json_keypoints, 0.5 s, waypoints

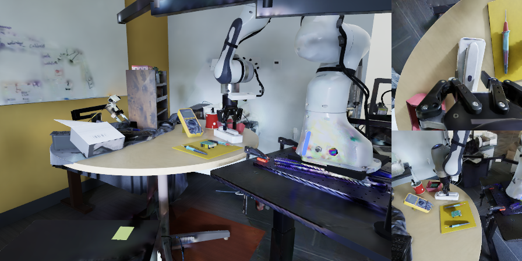R 494 -101 58, -1 0 -100, 17 98 -1, 54. Camera -335 761 304, 77 -60 -21, -62 -79 -1
{"arm": {"points": [495.7, -100.1, 178.1, 488.1, -137.2, 58.3, 500.9, -63.9, 57.8]}}

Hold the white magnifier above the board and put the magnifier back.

{"arm": {"points": [501.4, -101.1, 171.5, 494.7, -137.9, 51.6, 507.3, -64.8, 51.4]}}
